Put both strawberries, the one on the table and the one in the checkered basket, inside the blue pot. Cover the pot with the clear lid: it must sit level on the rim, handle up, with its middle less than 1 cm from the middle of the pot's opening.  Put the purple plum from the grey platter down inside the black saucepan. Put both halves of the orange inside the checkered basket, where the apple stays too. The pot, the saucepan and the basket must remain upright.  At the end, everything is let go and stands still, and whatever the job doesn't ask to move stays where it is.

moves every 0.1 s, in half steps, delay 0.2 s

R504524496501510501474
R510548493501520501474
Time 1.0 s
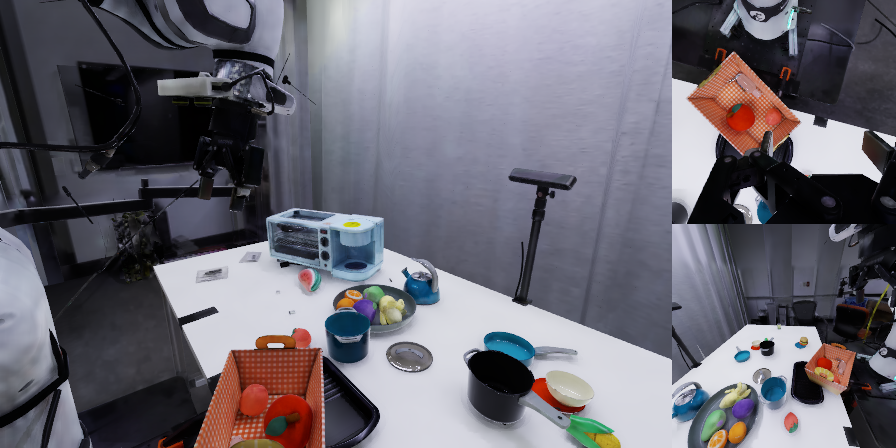C516 R447537383475595484423491564088e390461301

R514572491502530504477
R515588489503538506487
R517594488505542507500
R517594488506544505500
R515592489506544505500
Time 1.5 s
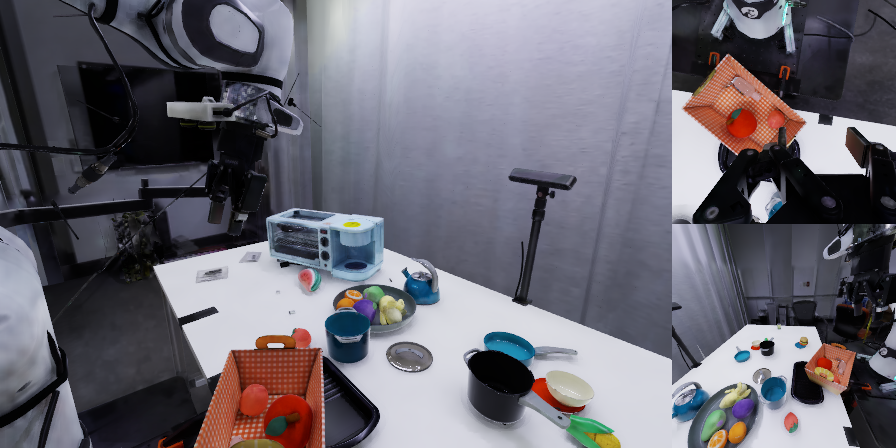C516 R449546381472595486431490572063e390461302

R515592489506544505500
R515590489504544504500
R515590489504544504500
R515590489504544504500
R515592489504544504500
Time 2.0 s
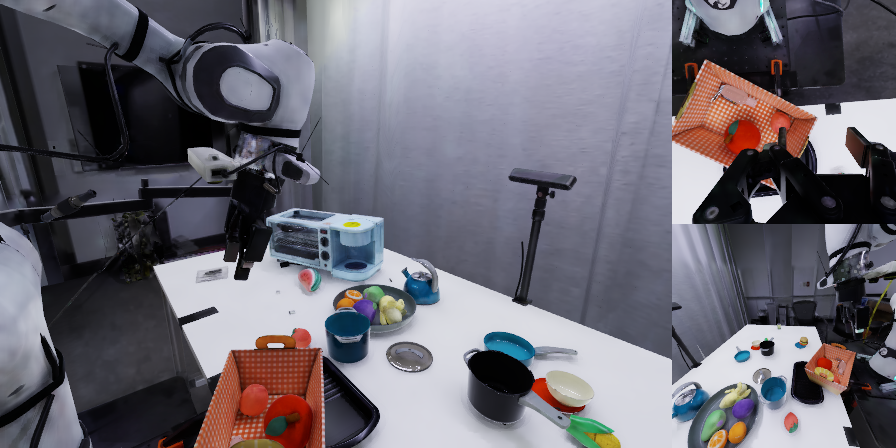C516 R452564379467594496451486586063e392460305

R517592488503544506500
R517592488503544506500
R518590489503544506500
R518590489503544506500
R519592488503544506500
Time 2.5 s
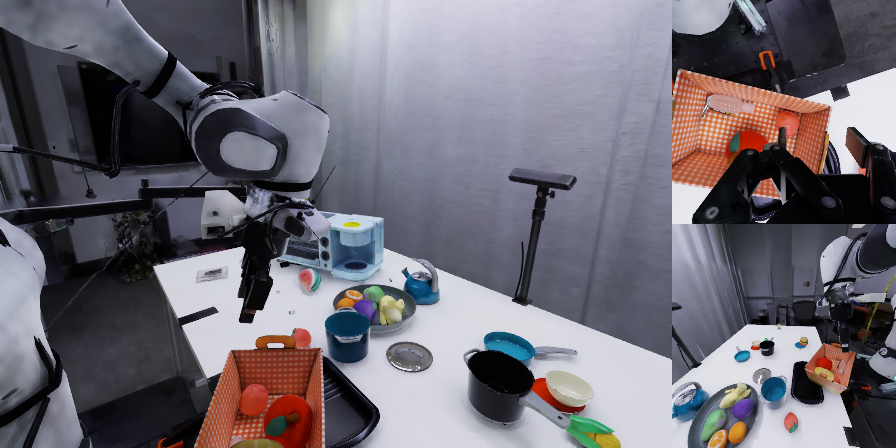C516 R455581377464593507474483595063e396459309

R519592488503544506500
R519588488502542507500
R517578488500538506500
R517566488502532504500
R512544492500522503500
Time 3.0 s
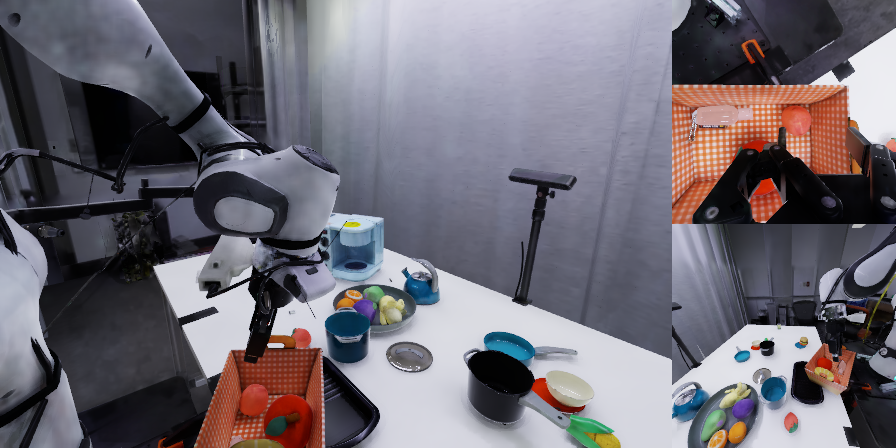C516 R458597375464592518499481598063e406457315

R511536494501516501500
R511530497503514500500
R511526497504514501500
R508526494503512500500
R508524494503510500500
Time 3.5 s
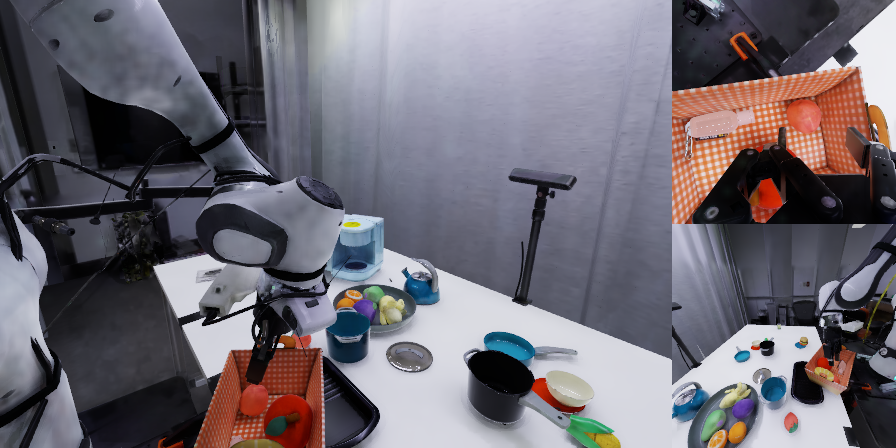C516 R460605374465591522512481597063e414457320

R508524494503510500500
R508524494503510500500
R505522494503508500500
R504516496503506500500
R504510496
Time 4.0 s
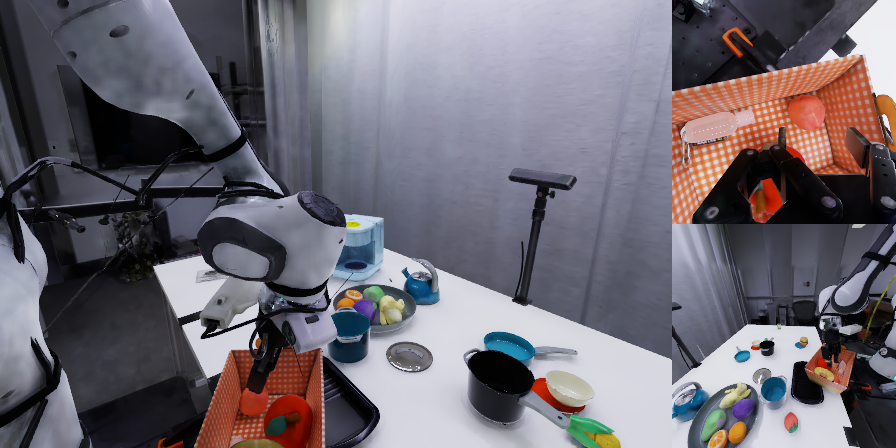C516 R461609373465591525519481596063e418457323

R504504498
R506502500
R506500500
R506500500
R504500501
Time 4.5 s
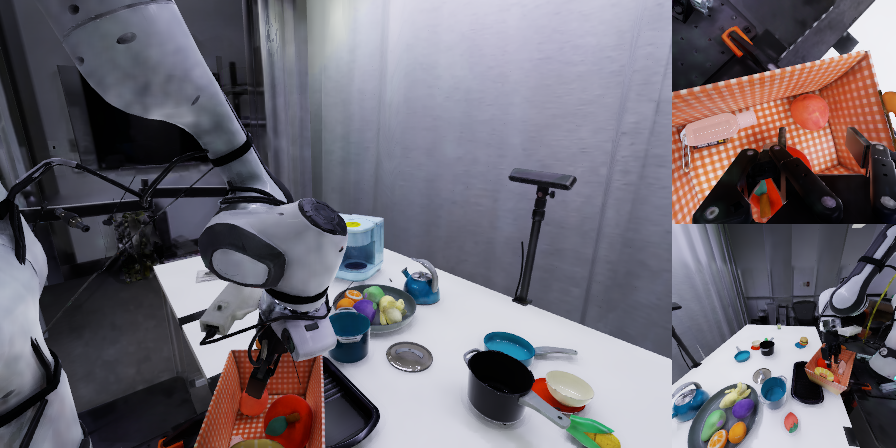C516 R461610372465590525520481596063e420458324

R501502501
R500502500
hold
hold
hold
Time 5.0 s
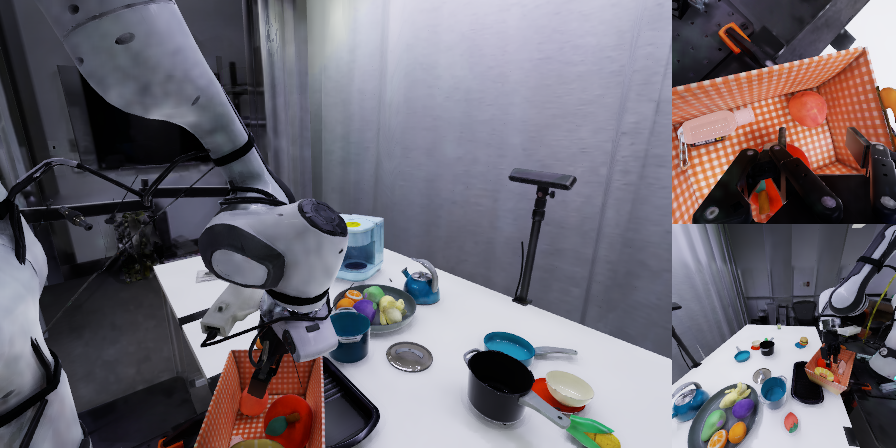C516 R462610373466590527521480596063e420458324

R492518506
R486534512499500499500
R479554516496500499500
R475566518
R474572519
R474574522
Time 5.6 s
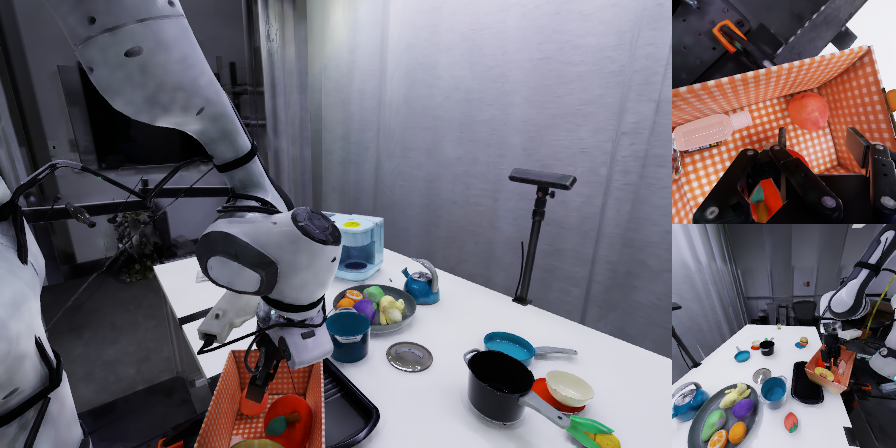C516 R460615374467591527522479595063e423459327

R481566523
R487560526
R494544524
R498532523
R499520518
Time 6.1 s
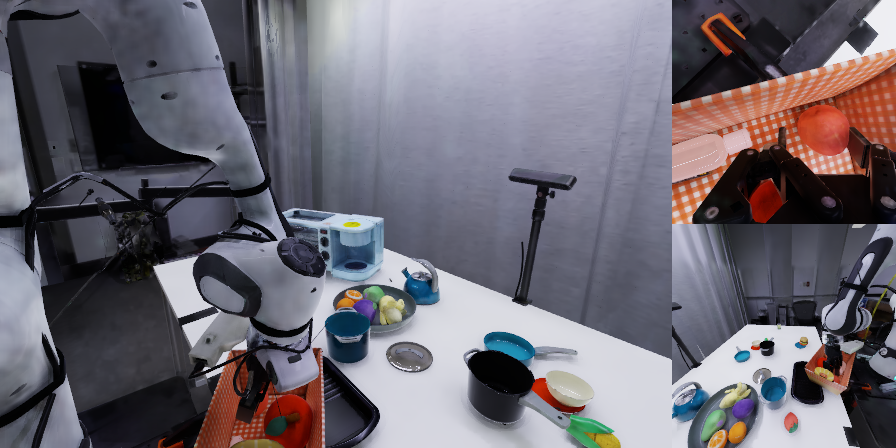C516 R455627376467591525521481596063e433463337

R499514518
R499508516
R499504516
R501500514501500501460
R501498514501500501460
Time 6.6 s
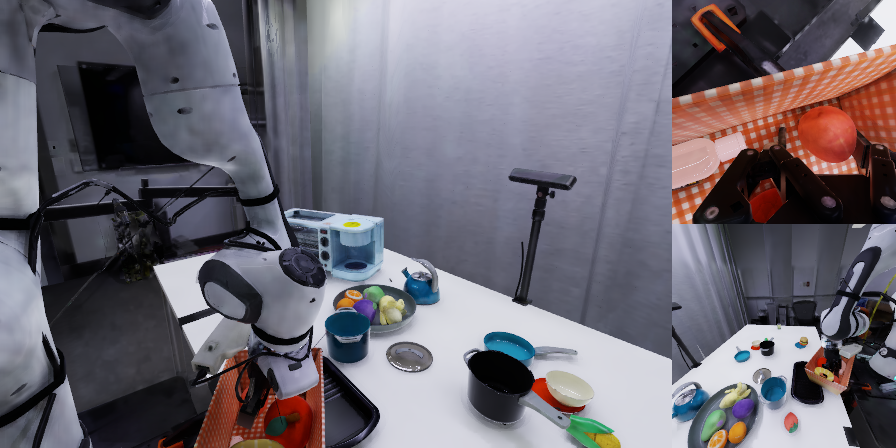C516 R455630376467591525521482596063e436465341

R502496513501500501460
R499496510501500501460
R498496509501500501460
R499496507501500501460
R499496507501500501460
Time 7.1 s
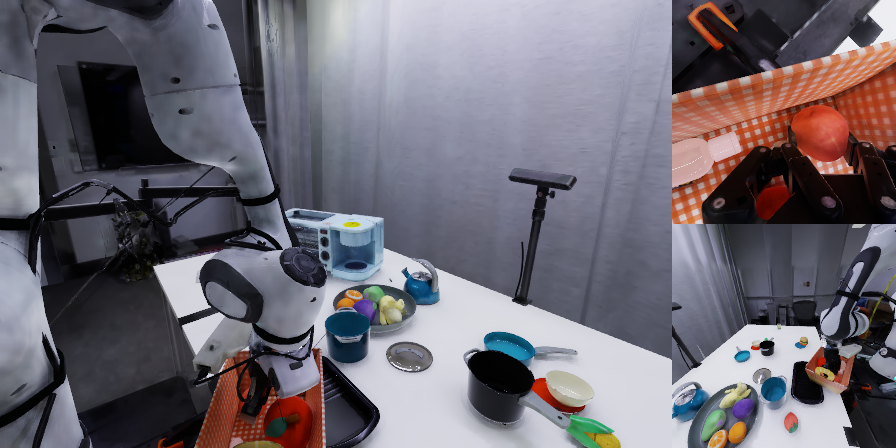C516 R455630377467591525521481596046e436464341

R497496506
R504470498
R512446490
R526406478
R535372465
R539346455
R538334450503506500490
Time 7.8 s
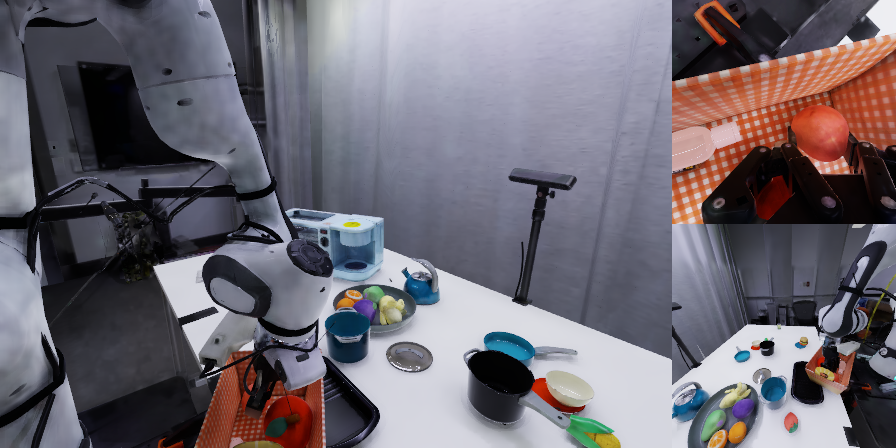C516 R458625376466591524519482596046e433463337

R533332449501506499490
R531336449
R534360472497502497490
R541384497496500496490
R544426529491496495490
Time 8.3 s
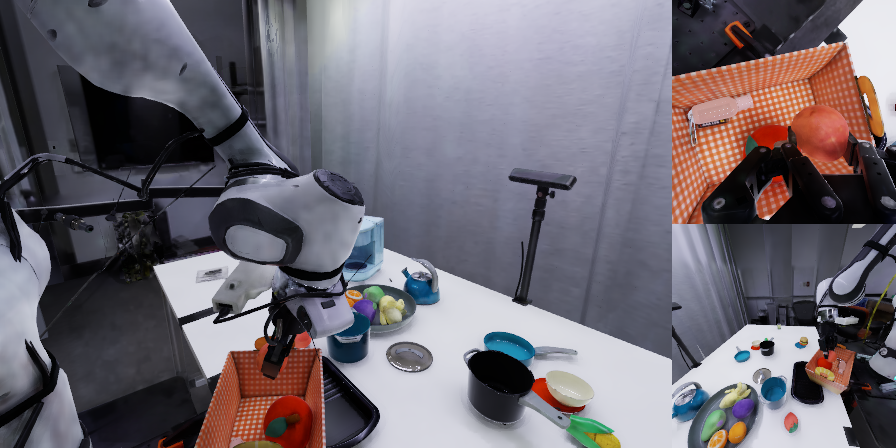C516 R469596370467591527519479596046e413457318

R542462549488490492490
R538492565486488492490
R536512576484486491490
R540522580484486488490
R544528582484484488490
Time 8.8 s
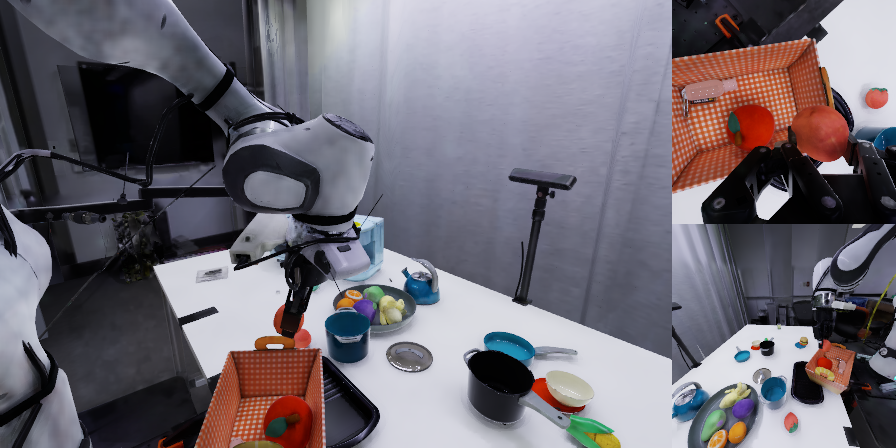C516 R475586379472593524513479597046e407457316

R546528580485484486490
R549526583485486486490
R549526583487486485490
R549524583487486485490
R549524586487486485490
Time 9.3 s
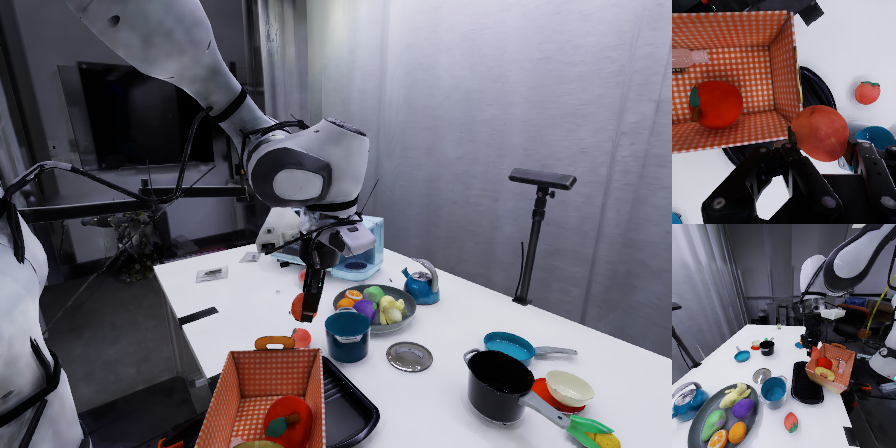C516 R481590394479596516500484599046e418458325

R549524586487488485490
R550524587487488485490
R550526587488488483490
R550526587488488483490
R550526587488488483490
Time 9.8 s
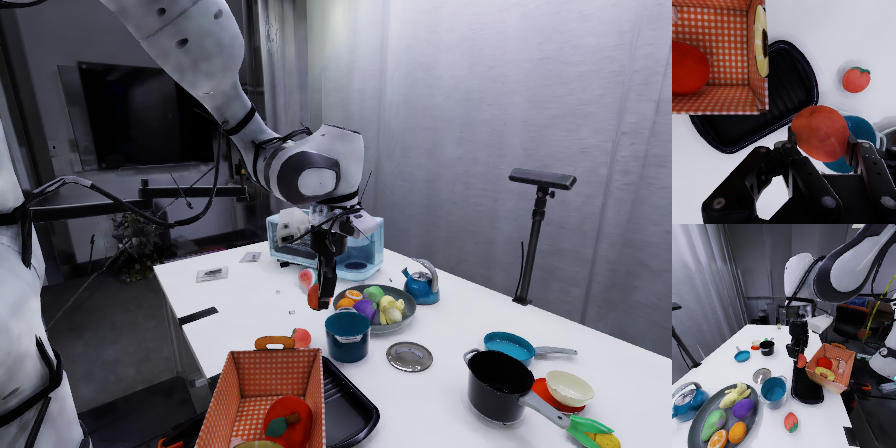C516 R488593412488599508487490599045e429461336

R550530582489488485490
R547532573491490486490
R542530558492492488490
R537532545493496490490
R534530531494498492490
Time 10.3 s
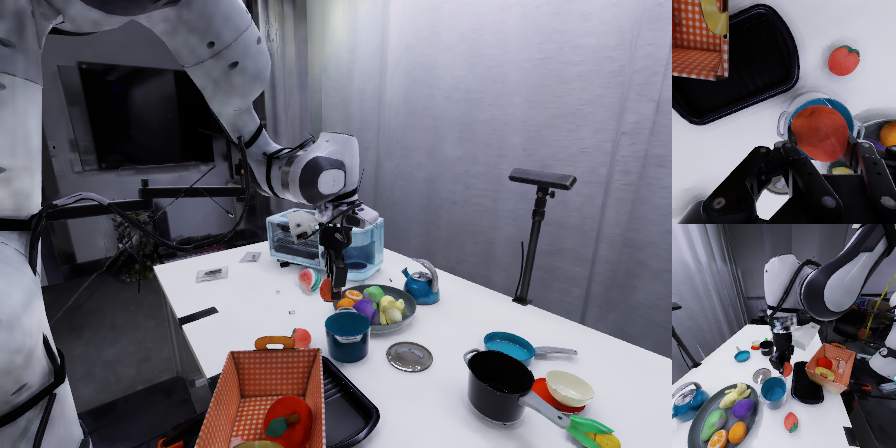C516 R493598426496600503477496597045e437466345

R531528523494500495490
R529524516494502495490
R527520512495502493490
R526518510495502493490
R524516509495502493490
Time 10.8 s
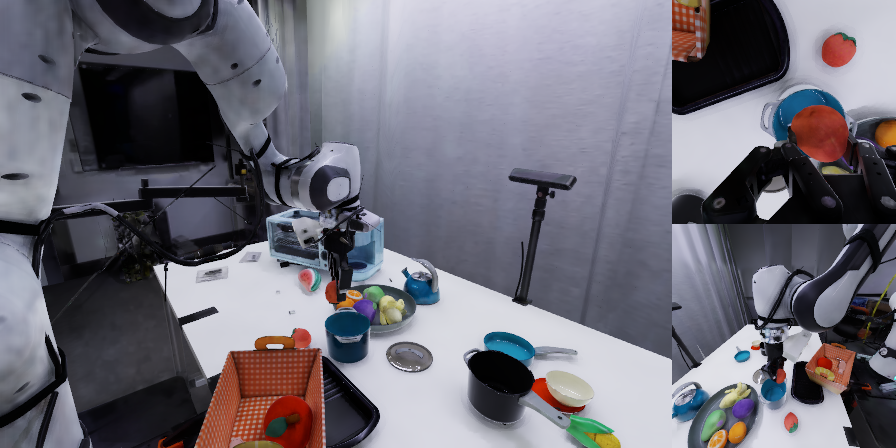C516 R495602431497600502475497597045e441470350

R526516507495502493490
R526514505495502493490
R524510500494502495490
R521506498494504495490
R520504494494504495490
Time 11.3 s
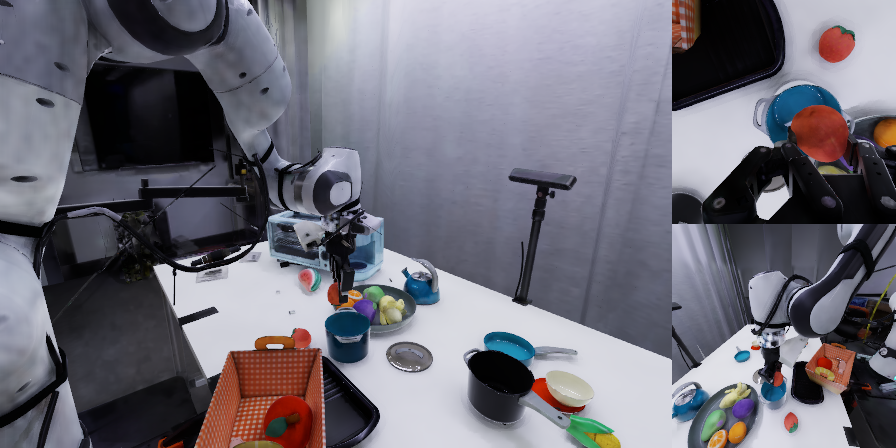C516 R497605434498600502474497597045e443472352

R518502492494504495490
R518502492494502495490
R514502494
R508502494
R503500497
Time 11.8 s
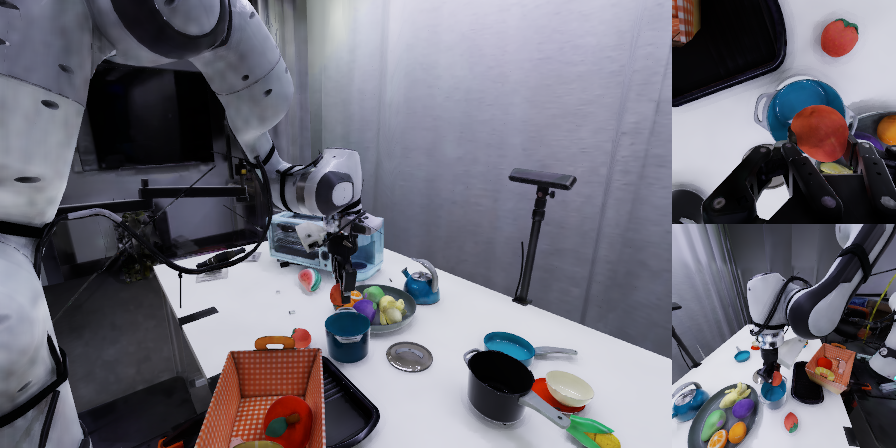C516 R498605434500600501475499597045e444472353

hold
hold
hold
hold
hold
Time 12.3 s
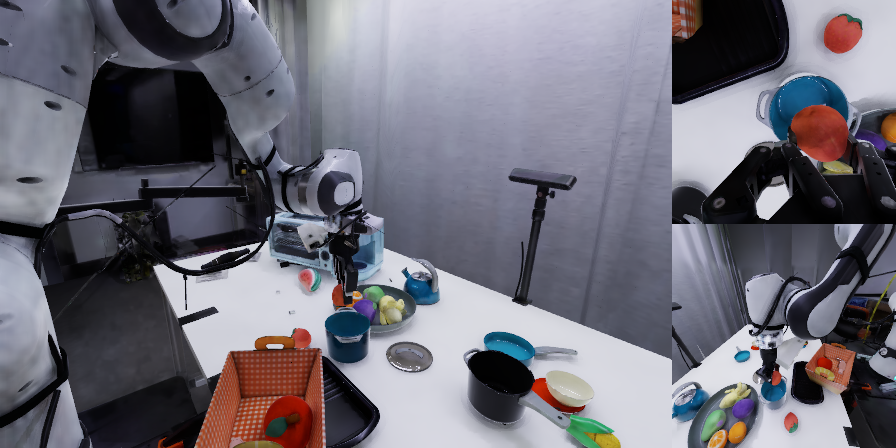C516 R499605433500600500475500597045e444473353

hold
R497520500501514501490
R494540503501526501490
R495562509501538501490
R496576519503544500490
R498584526504548498490
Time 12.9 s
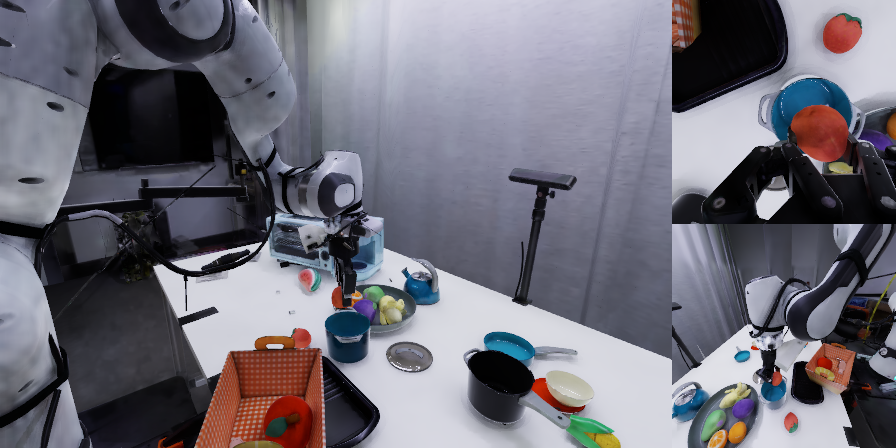C516 R499608433499600498483501598045e444474354

R501584528504548498490
R501586525504540498490
R501586523504530498490
R502578518506518500490
R502572515507510498490
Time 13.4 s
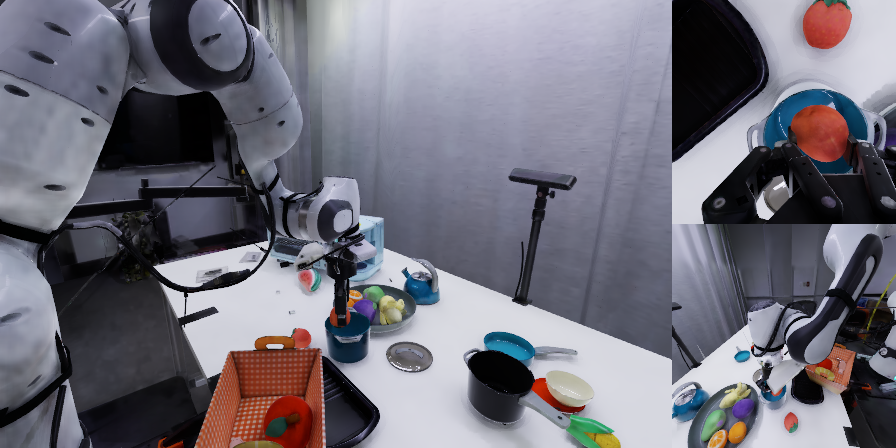C516 R497624435500600497511503599045e448481362

R503548511507506498490
R502528507506504500490
R500512506506504500490
R499502504506504500490
R499500504507504498516
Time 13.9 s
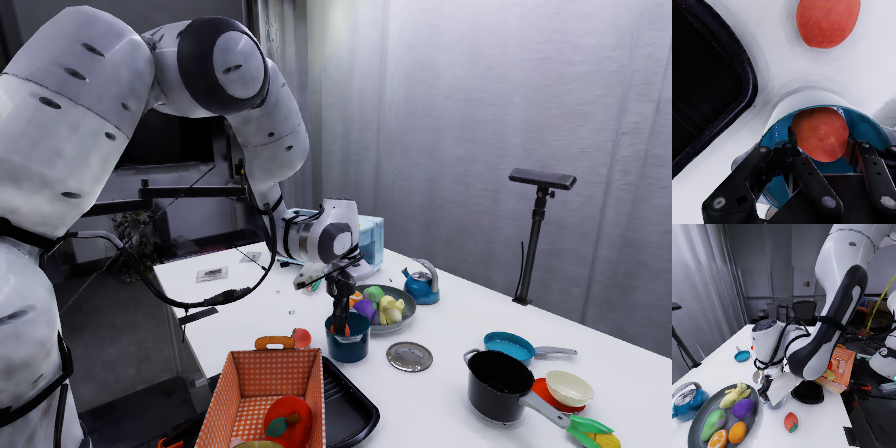C516 R497633435499600497514503599045e450486366

R499498501506504500516
R497498500506502500516
R496496499506502500509
R491470495506502500500
R488442492506502500500
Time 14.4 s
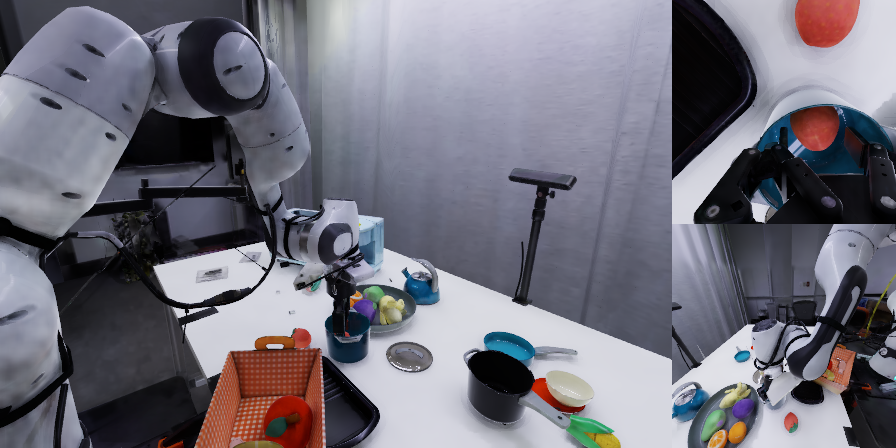C516 R497633435500600497515503599061e450486366

R483402489
R473370486
R444380489
R421404498
R400452505503502503512
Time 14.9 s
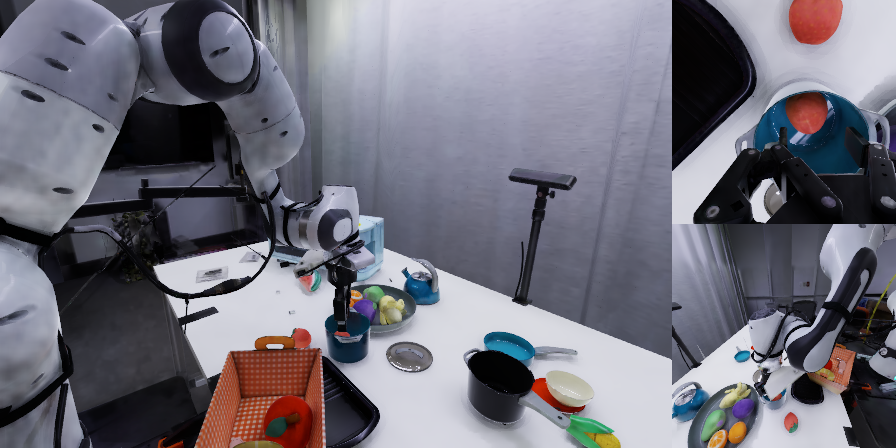C516 R498623436501600499515501599061e447482363

R391492509502502504512
R397516506502504504510
R412522503
R431518501506502503500
R456512500507502501500
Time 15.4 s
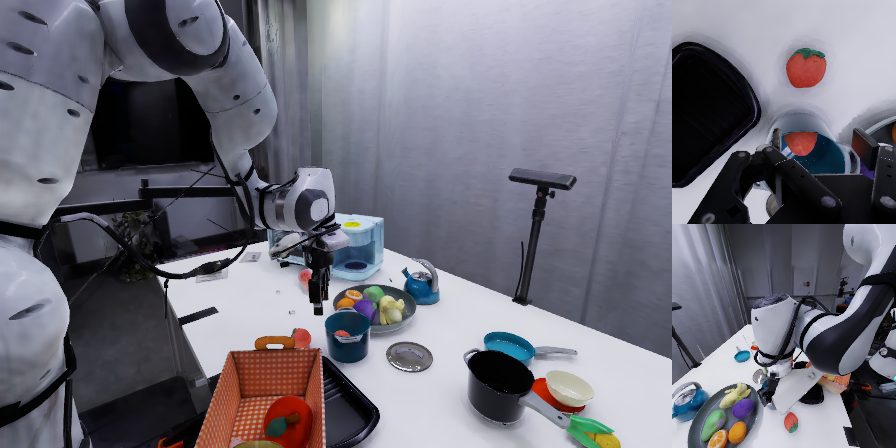C516 R483616439501600497515502599073e440476361

R465508500507502501500
R467508500506502500500
R468508503506502500500
R468508503
R470508503
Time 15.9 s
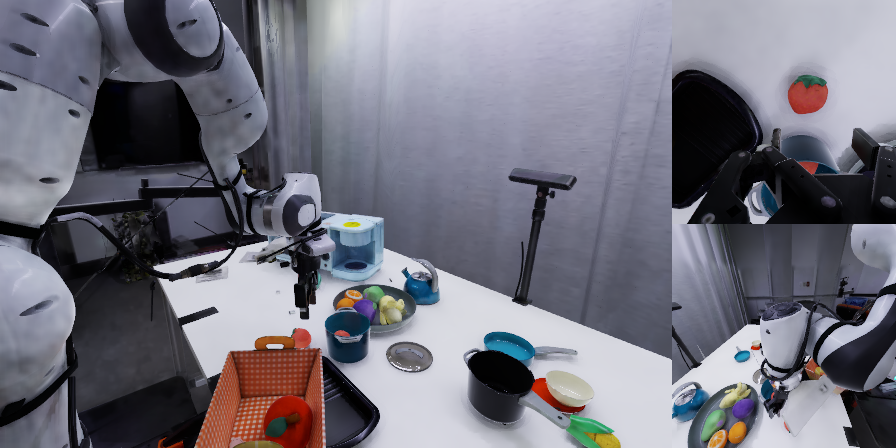C516 R475619440500600497515503599073e437476362

R473508502
R475508501
R476508502
R480508501
R487506499
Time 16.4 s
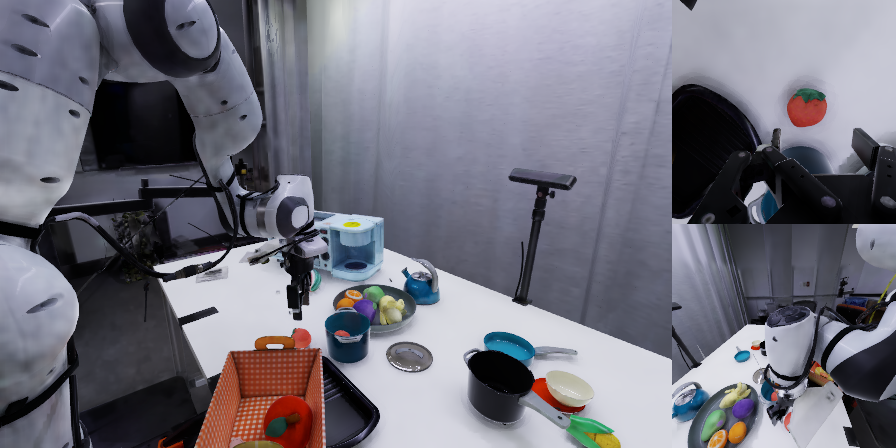C516 R471619441500600497516502599073e436476363

R490506499
R493504499
R493504499
R493504499
R494504497
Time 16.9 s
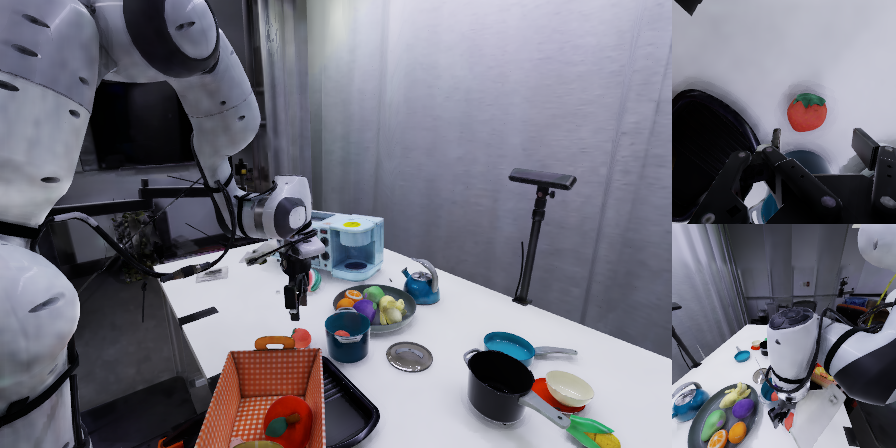C516 R470620441500600498516502599073e436476363

R494502497
hold
R501496499
R504494498
R504494498
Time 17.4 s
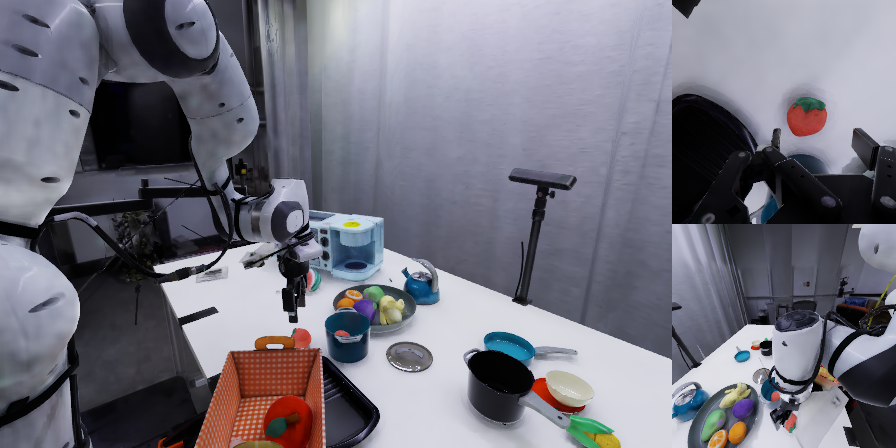C516 R469621441501600500516500599073e436476363

R503494497
R501494499
R500494500
R499496499
hold
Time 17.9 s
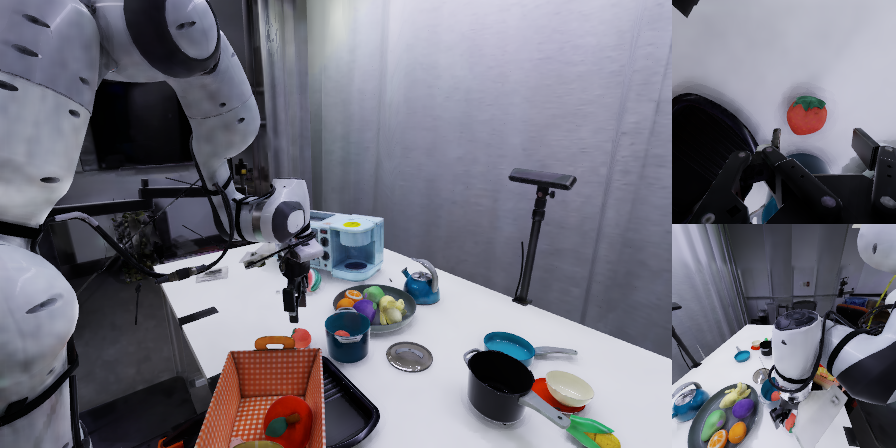C516 R469621441500600500516500599073e436475363

hold
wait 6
R501526501
R506552503
R506580505
R509604511
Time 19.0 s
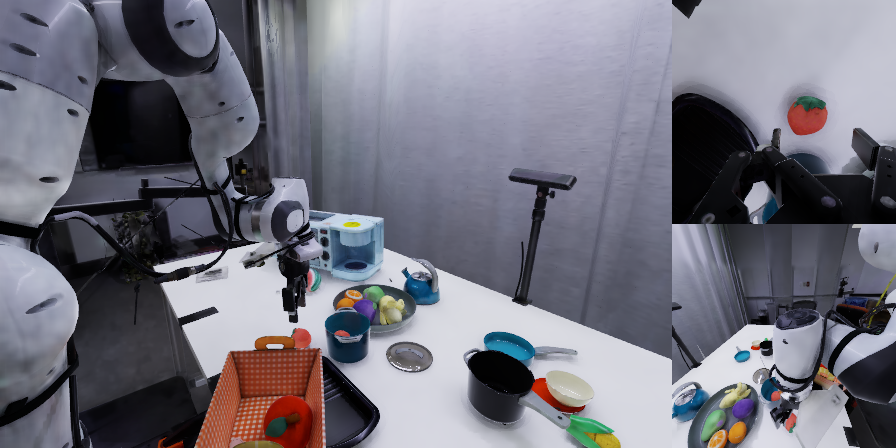C516 R469621440500600500516500599073e436476363

R512612514
R513608515
R515584519
R515562522
R515540525
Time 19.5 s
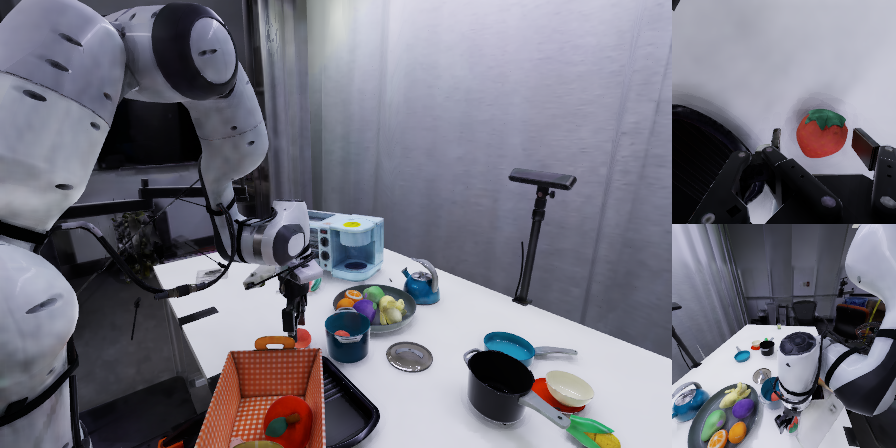C516 R468635439499600499515501599073e440482368

R514528524
R514522521
R513520518
R512518517501502499460
R511518515501502499460
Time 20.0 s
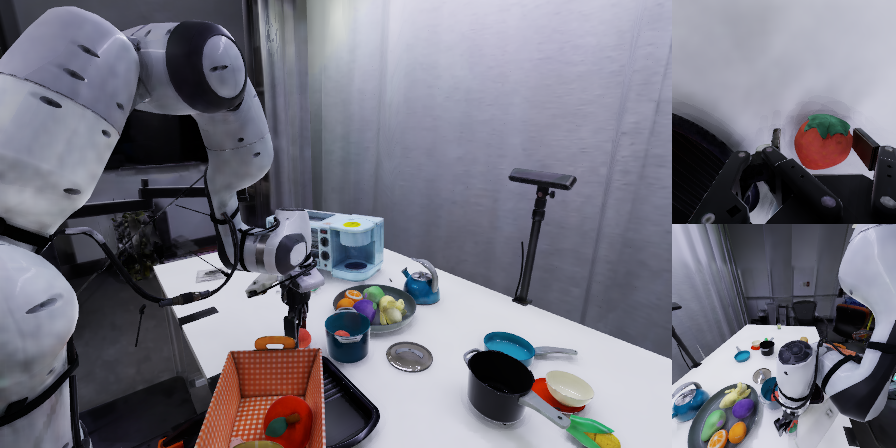C516 R469639439499600499515501599073e441485371

R509516514501500499460
R506514511501500499460
R506512508500500497460
R505512507500500497460
R505512507500500497460
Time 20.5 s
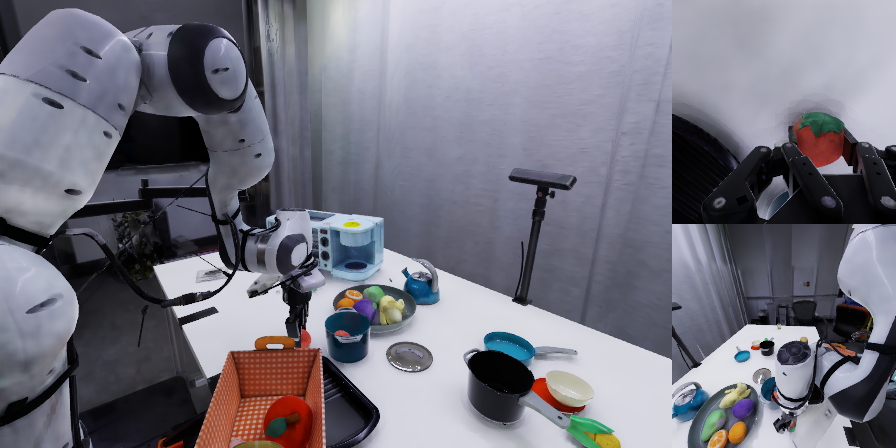C516 R469639440499600500516500599045e442486372

R503512506501500499460
R501484499
R498456493
R497410492
R495370487
R505348480
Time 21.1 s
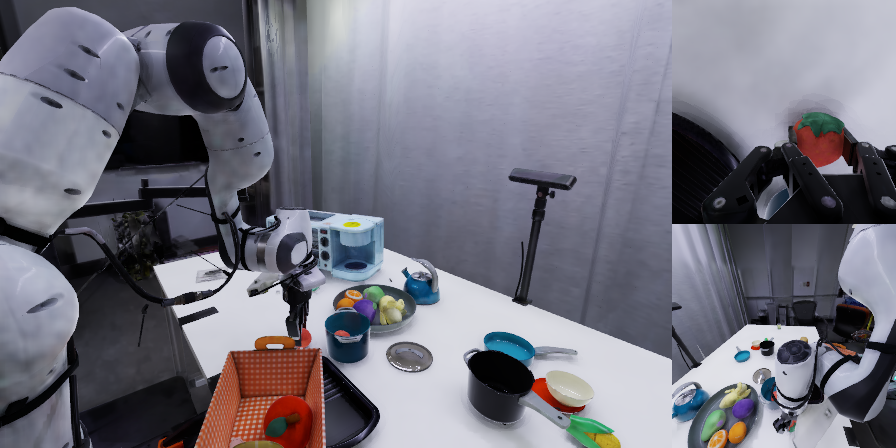C516 R470637441500600500515500599045e441484370

R515342475
R537380472
R557420471
R543464474497500506490
R547494481499500507490
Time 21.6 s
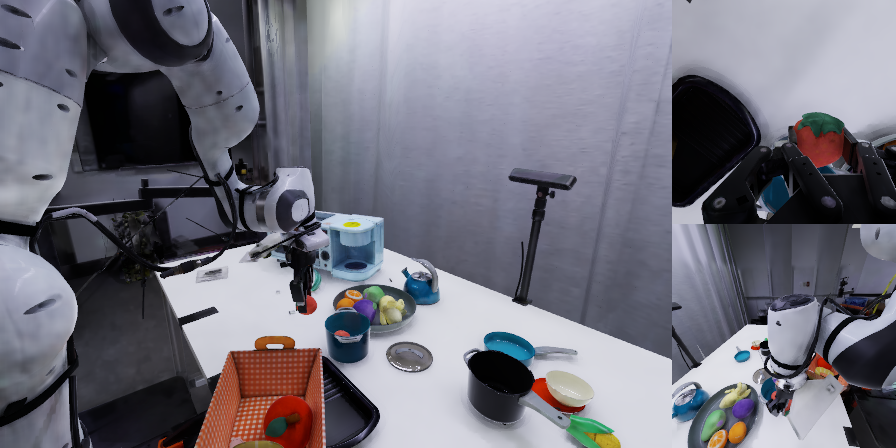C516 R475613440503600501516499599045e435473359

R544506491499500507490
R548508498499500507490
R537508504499500507490
R534512507499498507490
R529514507499498507490
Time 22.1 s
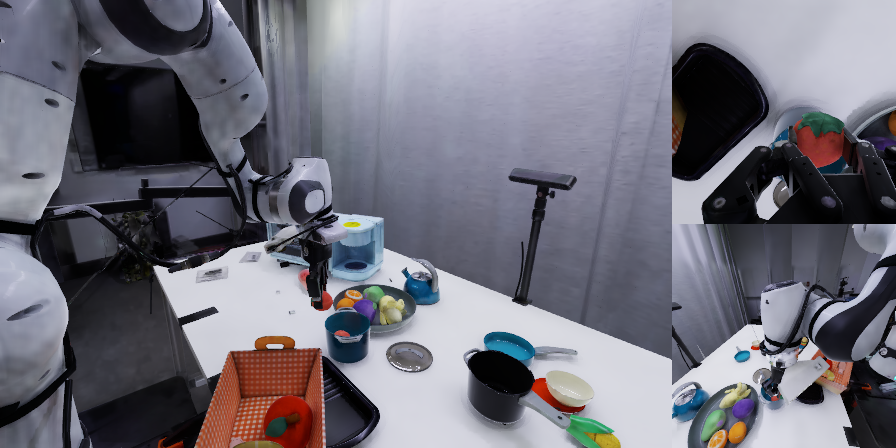C516 R485609436503600500517499599045e437471356

R527514506499498507490
R526512505499500507490
R524512506500500506490
R521510506500500506490
R520510505500498506490
